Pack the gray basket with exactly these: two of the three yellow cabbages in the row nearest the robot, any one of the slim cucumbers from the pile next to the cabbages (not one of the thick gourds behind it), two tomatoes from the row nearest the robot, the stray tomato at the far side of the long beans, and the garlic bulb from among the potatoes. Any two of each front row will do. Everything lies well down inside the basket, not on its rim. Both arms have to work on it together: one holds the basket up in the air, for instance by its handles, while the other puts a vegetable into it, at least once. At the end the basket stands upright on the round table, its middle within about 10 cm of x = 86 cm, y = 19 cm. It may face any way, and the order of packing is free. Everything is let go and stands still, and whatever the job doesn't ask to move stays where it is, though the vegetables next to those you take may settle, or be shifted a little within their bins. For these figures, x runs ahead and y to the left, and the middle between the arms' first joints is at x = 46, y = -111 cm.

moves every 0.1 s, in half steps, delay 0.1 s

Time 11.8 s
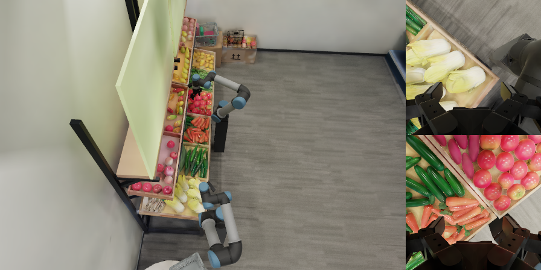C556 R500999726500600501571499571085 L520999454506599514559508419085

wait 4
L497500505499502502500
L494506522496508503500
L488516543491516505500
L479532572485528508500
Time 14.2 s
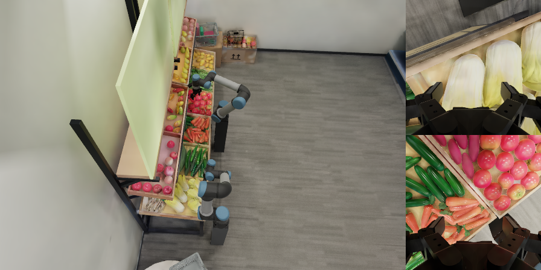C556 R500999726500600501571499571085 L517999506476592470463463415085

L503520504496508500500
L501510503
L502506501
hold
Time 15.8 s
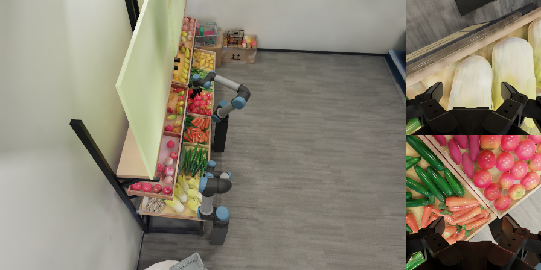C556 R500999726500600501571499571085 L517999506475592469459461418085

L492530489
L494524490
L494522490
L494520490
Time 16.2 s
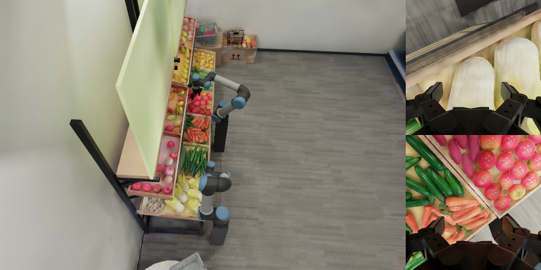C556 R500999726500600501571499571085 L516999506476592469459461417085

L494520490
L494520490
L494518490
L495518491
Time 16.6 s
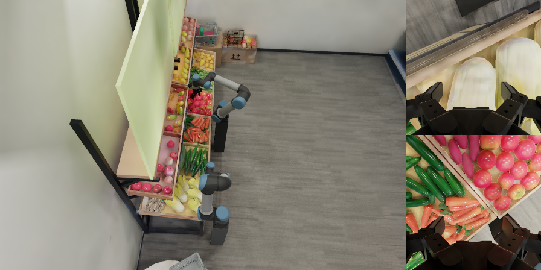C556 R500999726500600501571499571085 L516999505477592469459462417085

L495514491
L495514491
L495512491
L495512491
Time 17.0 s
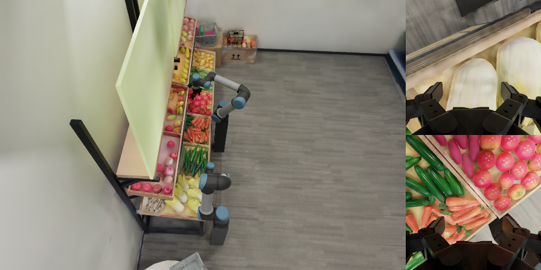C556 R500999726500600501571499571085 L515999504477592469459462417085

L496510494
L496510494
L496510494
L496510494
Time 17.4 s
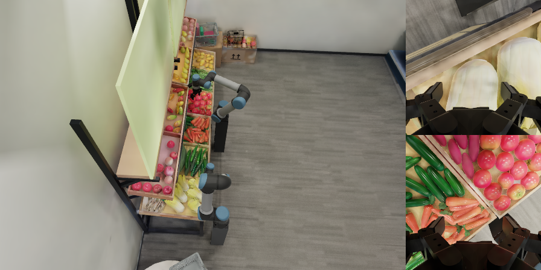C556 R500999726500600501571499571085 L515999504477592469459462417085

L496510494
L496508494
L496508494
L494508493
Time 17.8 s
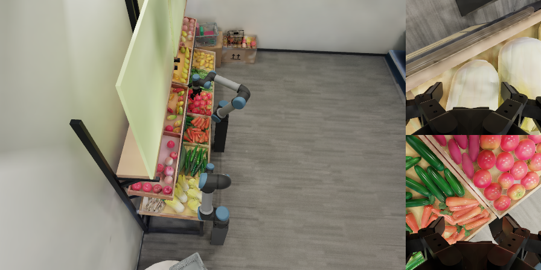C556 R500999726500600501571499571085 L515999504477592469459462417085

L494508493
L494508493
L496508494
L496506494
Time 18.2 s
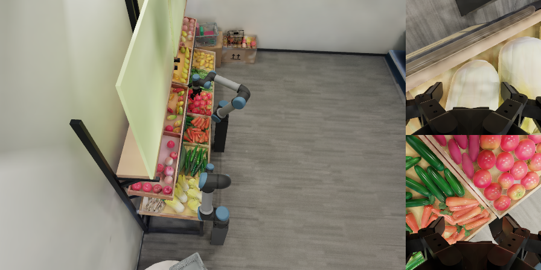C556 R500999726500600501571499571085 L515999503477592469459462417085

L498506495
L498504495
L498502495
L498502495
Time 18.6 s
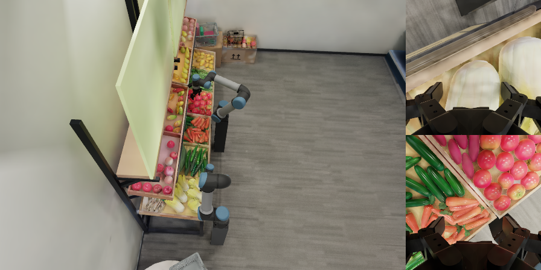C556 R500999726500600501571499571085 L515999503477592469460461417085

L498500495
L497500496
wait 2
L500500500501500498460
L500500500501500498460
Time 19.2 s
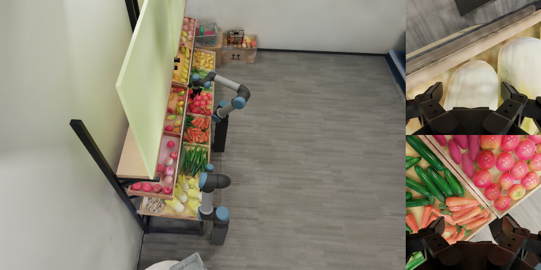C556 R500999726500600501571499571085 L514999502477592468460461417085

L502500501501500498460
hold
L502500501500500500460
L504494502500500500460
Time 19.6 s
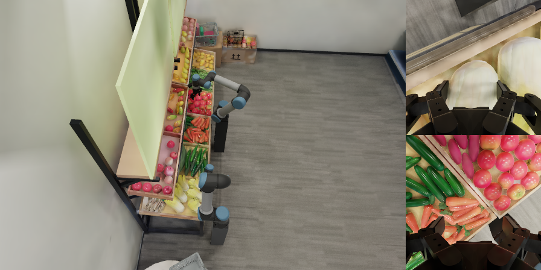C556 R500999726500600501571499571085 L514999502477592469460462417066

L504496502500500500460
L502496501500500500460
L502496501
L502496501
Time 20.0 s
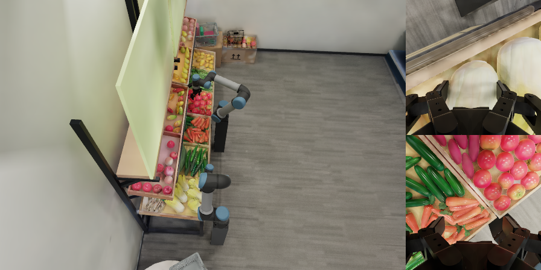C556 R500999726500600501571499571085 L514999502477592468460462417066

L503496504
L503498504
L506474507
L507452512
L511406510501496498490
L514368504501494498490
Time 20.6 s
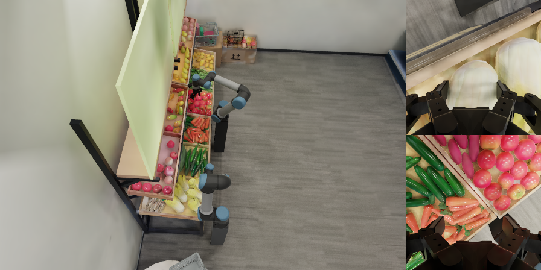C556 R500999726500600501571499571085 L515999503477592468460462417066

L506352468504484497490
L497348432507476499490
L487356397510468498490
L487394410509474500490
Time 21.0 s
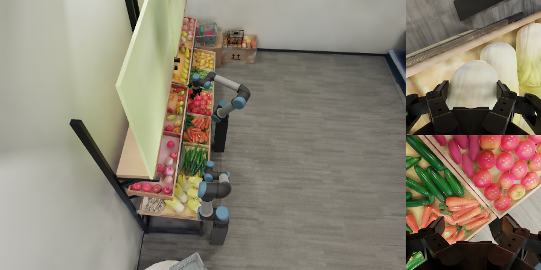C556 R500999726500600501571499571085 L516999500480593468464463414066

L481402394510470498490
L479404384512468499490
L476396367512464499490
L473388355512460499490
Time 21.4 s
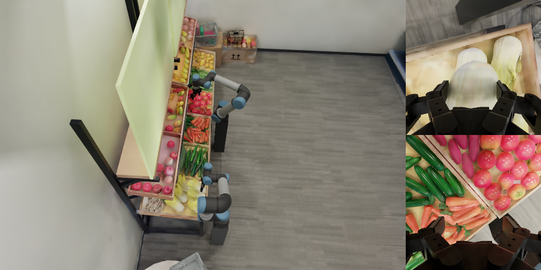C556 R500999726500600501571499571085 L514999487484594470475467409066

L479414386509468500490
L478412382509468500490
L478410377509466500490
L475400365512464499490
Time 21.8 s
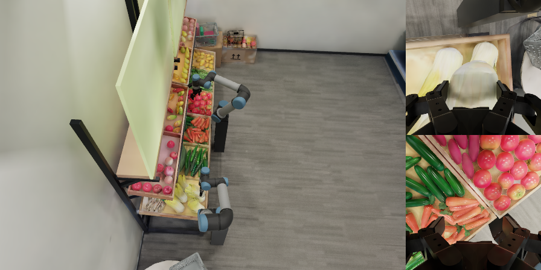C556 R500999726500600501571499571085 L511999472489595473488471405066

L473390355513460500490
L478412388512468499490
L479410384512468499490
L478406382512466499490
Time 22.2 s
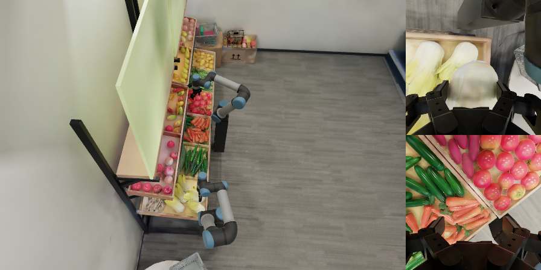C556 R500999726500600501571499571085 L508999457493597476502476403066

L475394369512462499490
L474386357512460499490
L480410389509468500490
L479408384509468500490
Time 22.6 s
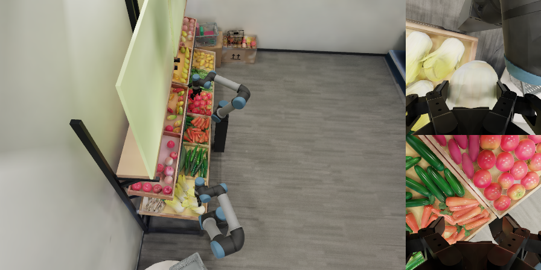C556 R500999726500600501571499571085 L505999442497598479517480403066

L478404382511468501490
L475394369512464499490
L481414396509472500490
L487438425507480499490
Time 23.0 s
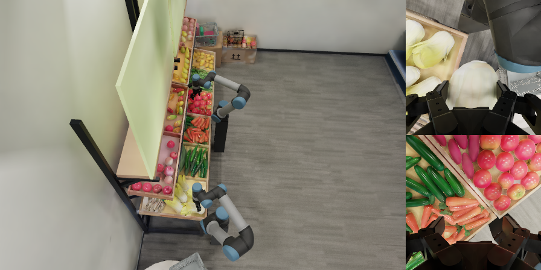C556 R500999726500600501571499571085 L502999428500599483530484406066

L494464457504488500490
L497482479503494499490
L498492490
L497496496
